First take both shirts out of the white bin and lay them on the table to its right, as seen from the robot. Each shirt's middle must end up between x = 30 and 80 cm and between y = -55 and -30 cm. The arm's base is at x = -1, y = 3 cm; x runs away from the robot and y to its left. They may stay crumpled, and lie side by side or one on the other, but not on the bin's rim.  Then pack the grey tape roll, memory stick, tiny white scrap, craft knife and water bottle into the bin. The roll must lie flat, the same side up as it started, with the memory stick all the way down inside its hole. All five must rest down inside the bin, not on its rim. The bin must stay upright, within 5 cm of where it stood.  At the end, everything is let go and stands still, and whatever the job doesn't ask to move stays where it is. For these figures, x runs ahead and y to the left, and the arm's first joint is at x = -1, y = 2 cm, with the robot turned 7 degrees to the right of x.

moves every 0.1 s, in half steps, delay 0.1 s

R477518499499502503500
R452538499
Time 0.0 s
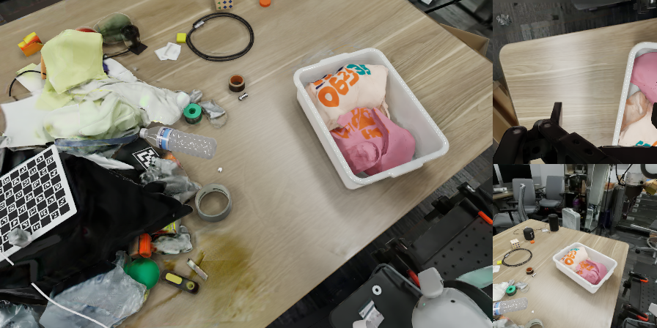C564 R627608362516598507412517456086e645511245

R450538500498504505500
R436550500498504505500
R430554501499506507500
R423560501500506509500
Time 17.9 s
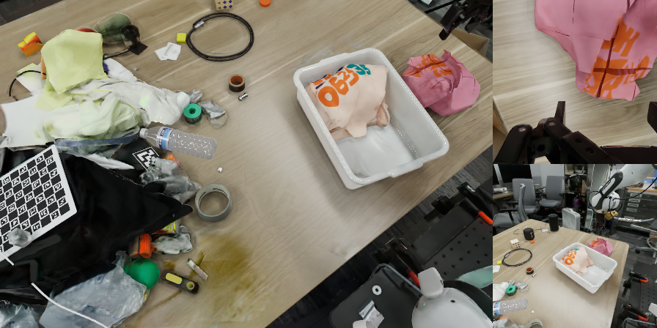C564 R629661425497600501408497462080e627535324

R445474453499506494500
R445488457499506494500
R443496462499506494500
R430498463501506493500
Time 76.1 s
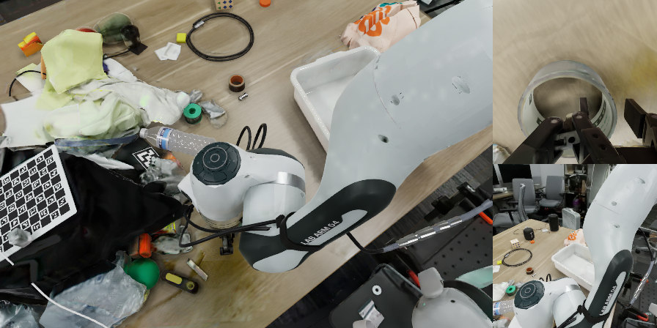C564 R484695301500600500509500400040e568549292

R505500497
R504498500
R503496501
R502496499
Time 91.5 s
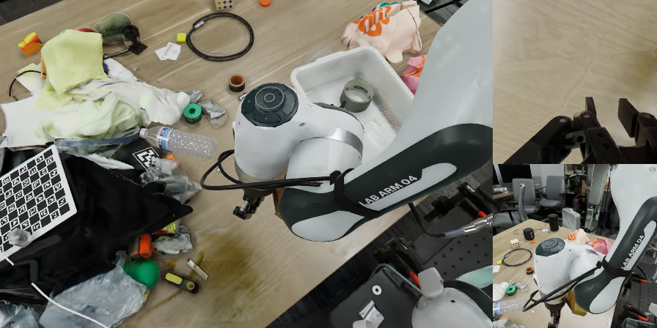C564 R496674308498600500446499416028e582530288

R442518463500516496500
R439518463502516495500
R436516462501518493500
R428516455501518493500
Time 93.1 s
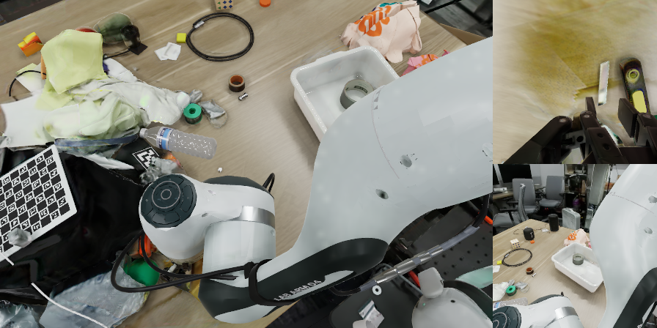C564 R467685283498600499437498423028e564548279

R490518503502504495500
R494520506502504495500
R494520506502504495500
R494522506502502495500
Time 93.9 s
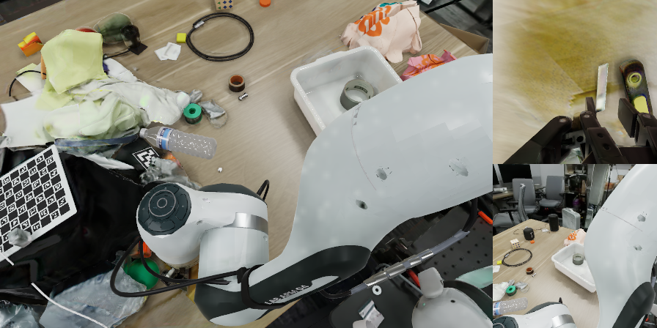C564 R466690283498600499437498423028e561553279

R494502506
R497502504
hold
hold
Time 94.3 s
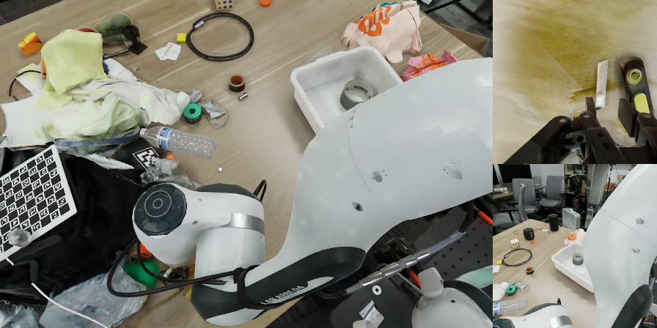C564 R465690284499600500436499423028e561554279

hold
hold
hold
hold
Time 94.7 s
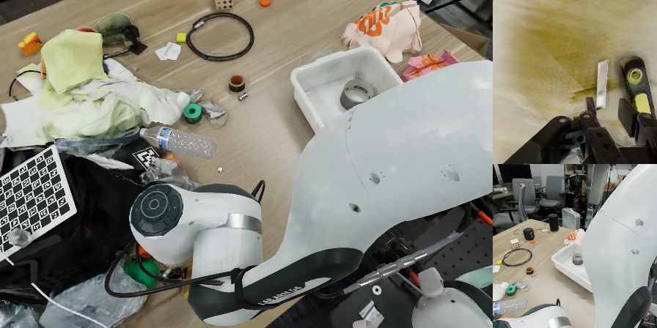C564 R466690284500600500436500423028e560555279

R497508499
R492518498500496500500
R492526498
R494530497
R495528498
R496524500
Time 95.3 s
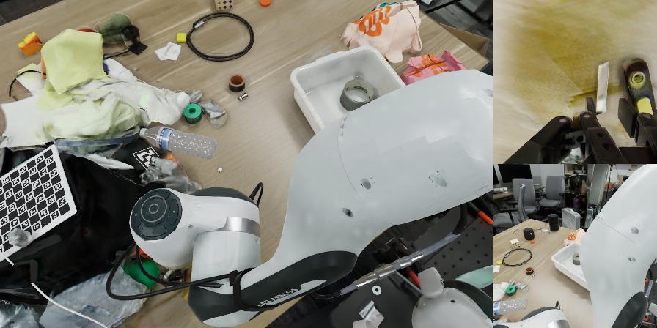C564 R465694283501600500436501423028e559557279

R496516500
R496510500
R496506500
R496504500
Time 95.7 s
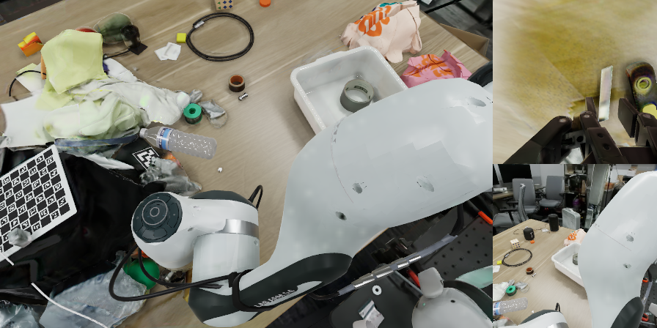C564 R466696283502600500436501423028e559558279

R496504500
R496504500
R495504498
R495504498
R495506498
R493506499
R496508500
R496508502
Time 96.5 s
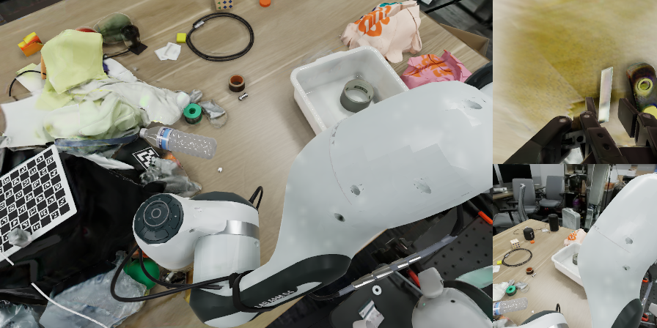C564 R466697283501600500437501423028e558559279

R498508501
R497510499
R497510499
R500510500
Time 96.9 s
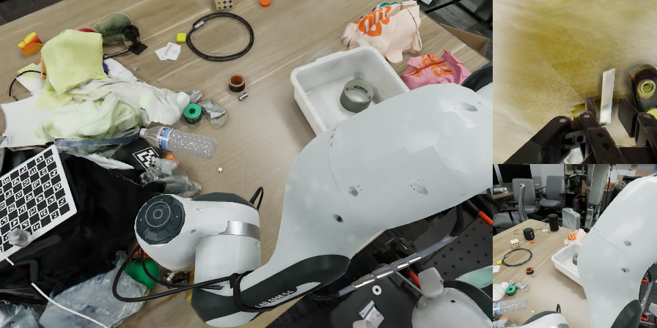C564 R466698283501600500437501423028e558559279

R498508501
R498504501
R498504501
R498504501
R498504501
R498504501
R500504500
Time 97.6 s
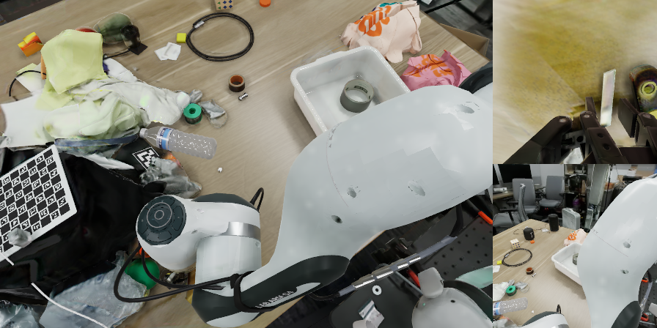C564 R466699283501600500437501423028e558560279

R500504500
R502504499
R502504499
R502502499500498500472
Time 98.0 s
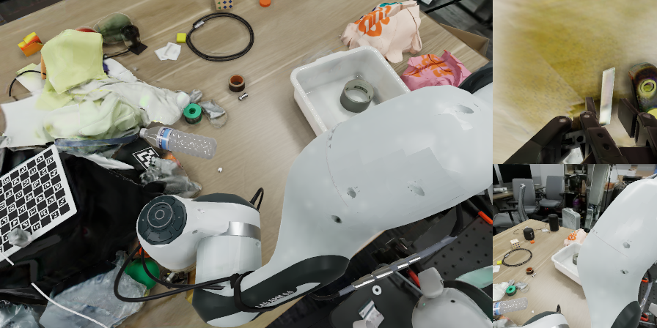C564 R465699283500600500437500423028e558560279

R504500498500498500472
R504500498500498500475
R504500495499498498485
R507494496499498498491
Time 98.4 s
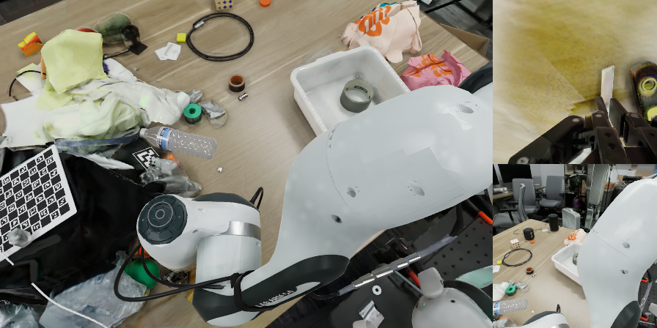C564 R465698284500600501437500423009e558560279

R507494496499498498491
R507494496499498498491
R507494496
R507494496
R507494496
R507494496
R507494496
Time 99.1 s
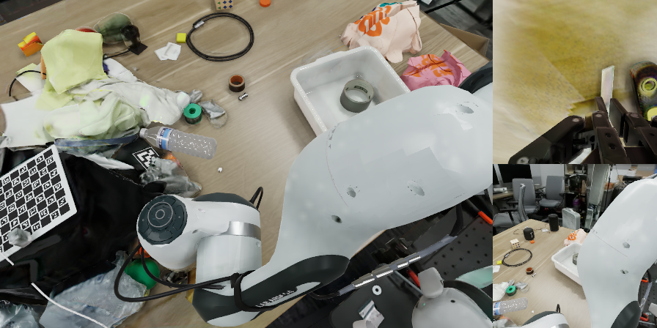C564 R465698284500600501437500422009e558560279

R507494496
R507494496
R505494497
R504494498
R501494502
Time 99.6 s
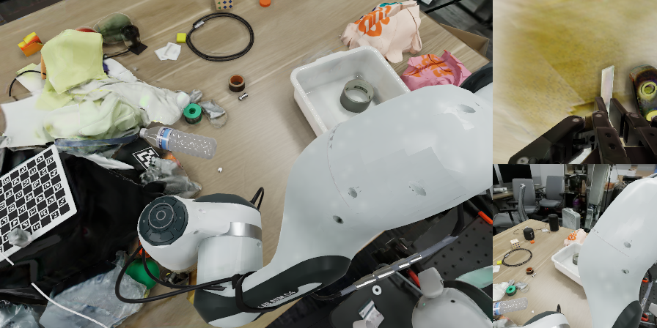C564 R466698283500600500438501422009e558559279

R499494503
R499494503
R499496503
hold
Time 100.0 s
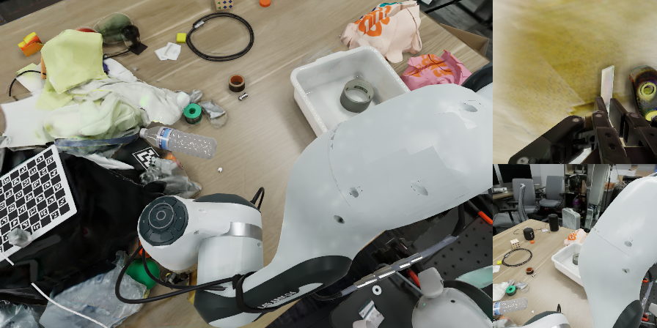C564 R466698283500600500438501422009e558559279

hold
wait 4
R512482498
R525464500
R550432516
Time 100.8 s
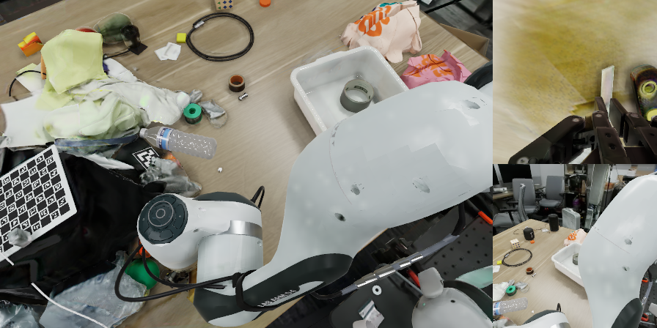C564 R468696284501600500438501422009e561555280

R568404534500498500491
R587394560499488503491
R600392580499478503491
R599416583498474501491
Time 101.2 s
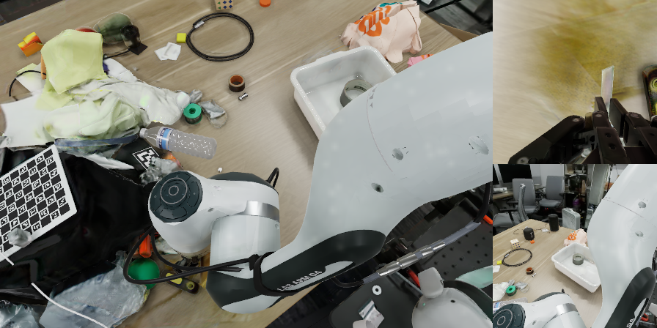C564 R476684291501600500441501419009e567546282

R589438577499474503491
R579456566499476503491
R555472543502482504491
R547478545500482504491
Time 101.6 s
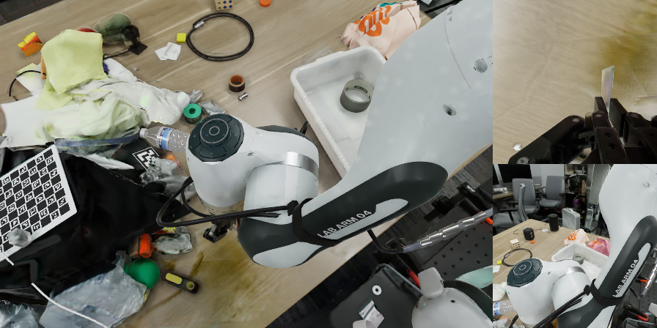C564 R490675304503600499451501413009e577535288

R545480550501480506491
R549478562501478506491
R538482554502482508491
R539480559502482508491
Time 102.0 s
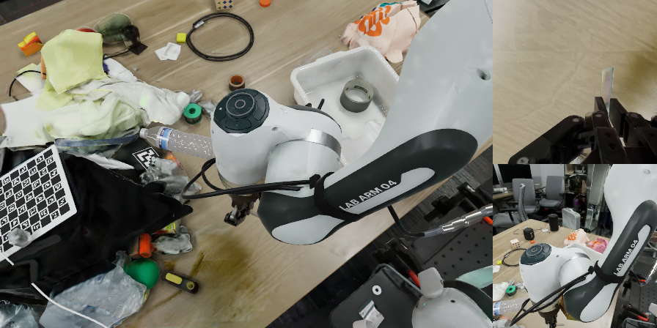C564 R497673311504600499458500409009e582531290

R541478560502480508491
R547476566502480508491
R535480556504484507491
R536478558504482507491
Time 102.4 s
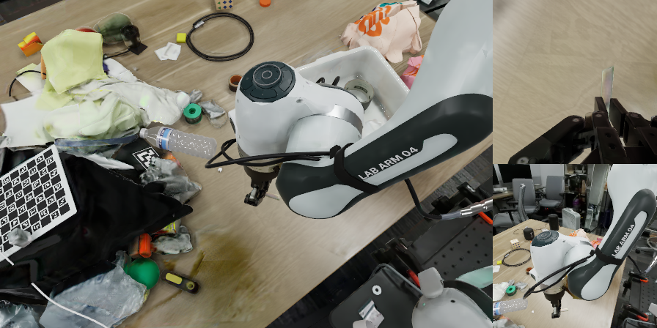C564 R505671320503600499466500406009e588528293

R539478559502480508491
R542476566502478508491
R533480557502484508491
R535480561502484508491
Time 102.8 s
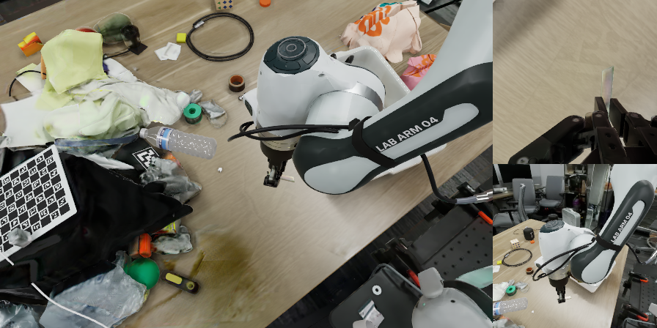C564 R513668329504600499475500403009e593526295

R537480560502482508491
R542478566502480508491
R532480555502484508491
R534480559502484508491
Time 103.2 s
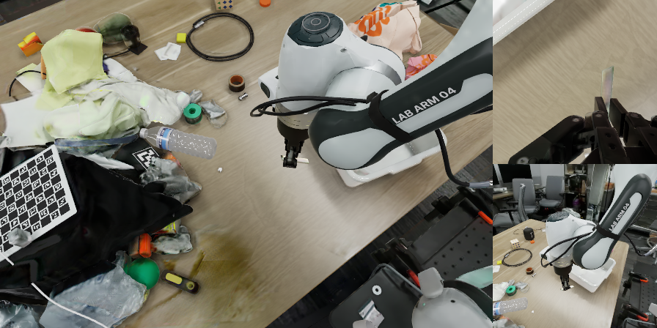C564 R521666338503600499484500401009e597524297

R535480561502484508491
R542480568502482508491
R530484556501486506491
R534486559501484506491
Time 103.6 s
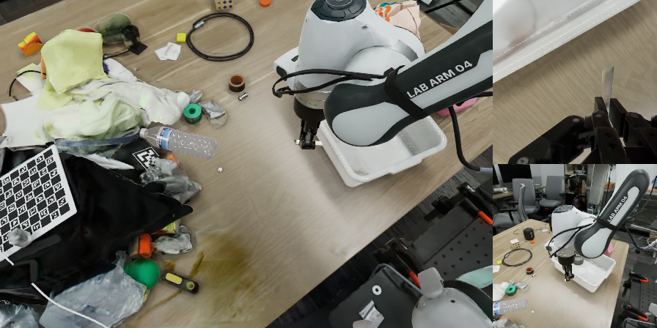C564 R530664348503600500494500400009e602522299

R535486561499482507491
R542486568499482507491
R533488557501486506491
R535488561501486506491
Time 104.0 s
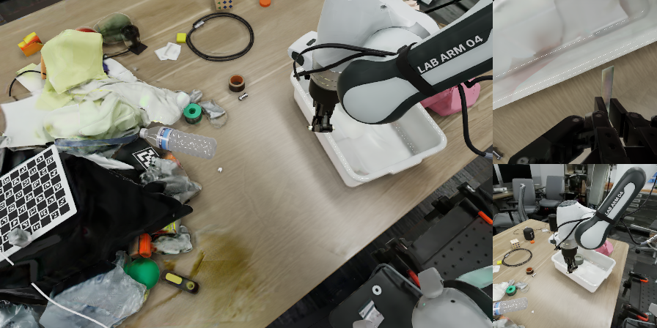C564 R537663356502600500502500400009e605522301

R536490562500484504491
R541490571500482504491
R531490561500486504491
R532492567500484504491
